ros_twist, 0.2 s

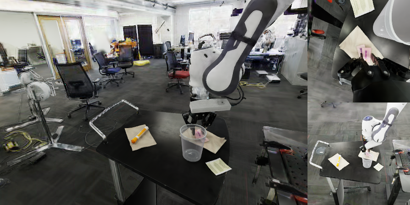R 461 -50 33, -2 0 -100, 88 47 -2, 33. Camera 370 540 443, 41 -81 -42, -90 -43 -5

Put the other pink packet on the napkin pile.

twist: {linear: {x: -0.005, y: -0.002, z: -0.050}, angular: {x: 0.00, y: 0.00, z: 0.00}}
gripper: {position: 0.000}
